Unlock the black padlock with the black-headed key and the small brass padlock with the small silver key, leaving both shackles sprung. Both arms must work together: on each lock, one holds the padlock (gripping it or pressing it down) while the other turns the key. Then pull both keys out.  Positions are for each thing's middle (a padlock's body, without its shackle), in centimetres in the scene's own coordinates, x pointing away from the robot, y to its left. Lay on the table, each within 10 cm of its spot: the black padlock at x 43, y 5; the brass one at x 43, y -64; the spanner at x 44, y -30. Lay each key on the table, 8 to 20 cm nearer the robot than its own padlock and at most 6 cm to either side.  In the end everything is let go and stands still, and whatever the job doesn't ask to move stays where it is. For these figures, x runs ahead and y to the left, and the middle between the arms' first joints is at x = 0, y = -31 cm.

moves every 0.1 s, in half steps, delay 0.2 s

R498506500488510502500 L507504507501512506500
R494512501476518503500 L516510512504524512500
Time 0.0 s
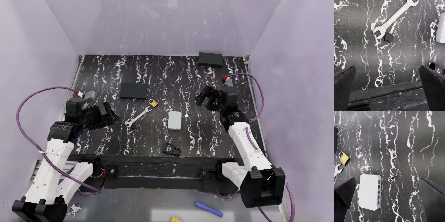C563 R547692365476553581590544498091 L435692336530572562590458506092

R490520501467528506500 L527520525504536518500
R486514504465532507500 L537524538509544521500
R486514502465536507487 L543530553513546523483
R486520500462538505487 L548534562515548524483
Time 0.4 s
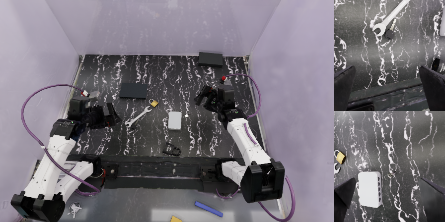C563 R546696365480563575589544487091 L438695337533576557592462498092

R484528498462538505479 L551538568517546524477
R483532496462538505487 L554542572517546522488
R492522497472532504491 L540524561518534516492
R490520497474530503487 L541520563520534514487
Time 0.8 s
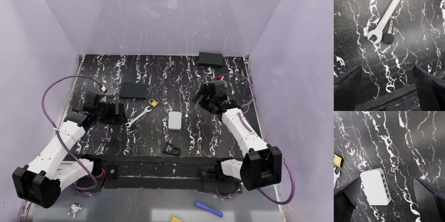C563 R543701365488576564584542466072 L445703342536581547593472477069

R486520498472530504488 L545520567522536513487
R484514502478526503491 L542514561520532512490
R482522500474528501487 L547520566520536512493
R481528496472530502488 L550514574522538511494
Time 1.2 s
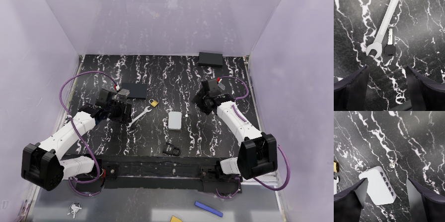C563 R541706364494585553578537450056 L451712347536584540590480462053

R486518498478524501491 L545500569523532507495
R483526496474526501489 L547510566521536509500
R485530494470528502490 L544514563522538511500
R486520498476522501492 L540504557519532508500
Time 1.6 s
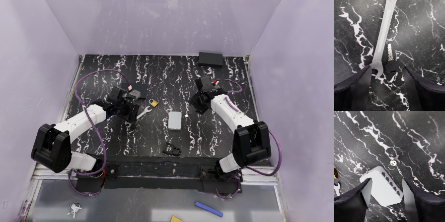C563 R537711364498591542571531437043 L456720353536587535584487448047

R483528496472524502500 L537512554517534510500
R482528488470526504500 L530510546517534510500
R481520492474522503500 L528502545519530508500
R480522488472520504500 L523494537517522504500
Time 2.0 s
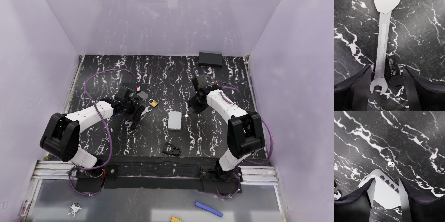C563 R536717364501595530563523425035 L460726356535588531576493436046

R482520486474520503500 L516482532514514500500
R482518488474518503500 L516476532514508496500
R484514488478516503500 L516476530512506496500
R488510485478514503500 L516478526512504496500
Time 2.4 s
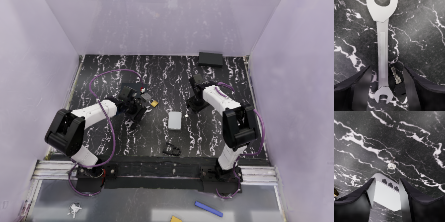C563 R534721365502598519554515417035 L461728358534589530570497429046

R490508485480514503500 L513482523510504497500
R490508487478514503500 L508488515506502497500
R490510487478514503500 L505496505
R492510487478514503500
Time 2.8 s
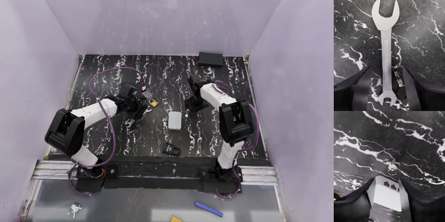C563 R532724364501599512548510413035 L463726361536587533569499427046

R496504486482510502500
R498498486486506500500
R500494488490504499500
R501492490492502499500
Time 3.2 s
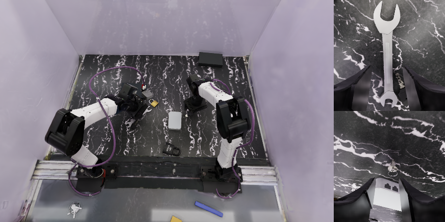C563 R531727364500600505544504410035 L463725362536587534568500427046

R501494490492502499500
R501494490494502499500
R501496492494502499500
R501498494
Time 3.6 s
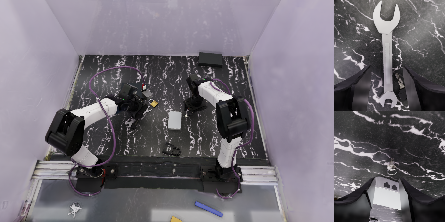C563 R531726363500600503544503410035 L463725362536587534568500427046

R501498496
hold
hold
hold
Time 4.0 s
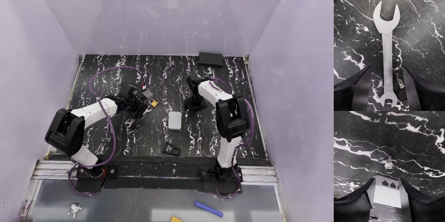C563 R531726363500600501543501410035 L463725362536587534568500427046

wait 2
R498508500502496500500 L500510498
R498518496502494500500 L498518498
R498524496502492500500 L498526498
R500532498502492500500 L498528496
R501536496500492500500 L497530492
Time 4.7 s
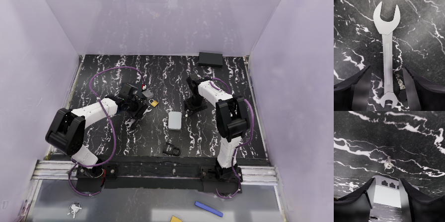C563 R531726363500600501543501410035 L463726362536587534568500427046

R499536496500490500500 L494530489
R499528496500492500500 L494530489
R499520496500492500500 L495532491
R499516496500494500500 L495528491
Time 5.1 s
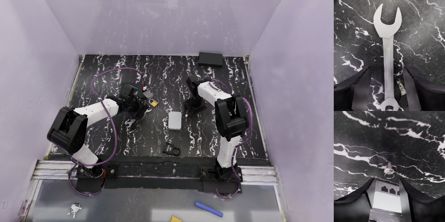C563 R531729363500600501544501410035 L464728363537586535568500427046

R501514494500494500500 L494524489
R501514494500494500500 L494518489
R501514494500494500500 L494514489
R501512494 L494514489
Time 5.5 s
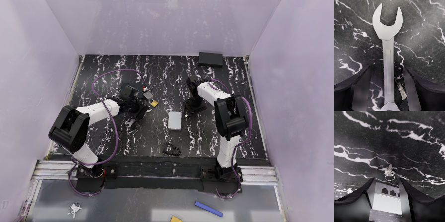C563 R531730363500600501545501410035 L464730363537586535568500427046

R499508496 L492514487
L492512487
L495508493
L498504496
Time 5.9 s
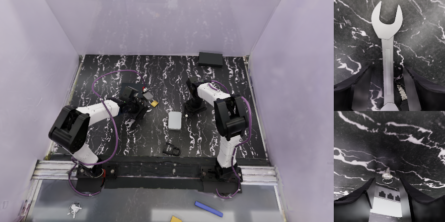C563 R531731362500600501546501411035 L463731362537586534568500427046

L497504494
L495504495
L495504495
L495504495
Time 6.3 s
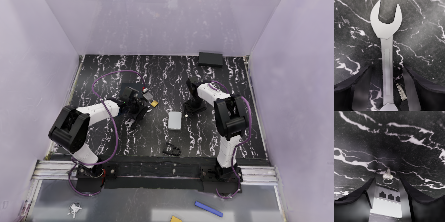C563 R531731362500600501547501412035 L463732362537586534568500427046

L497504494
L497504494
L497504494
L497504494
L497504494
R500506500 L497504494
R500512500 L495504495
R500512500 L495504495
R500514502 L495504495
R499512504 L497504494
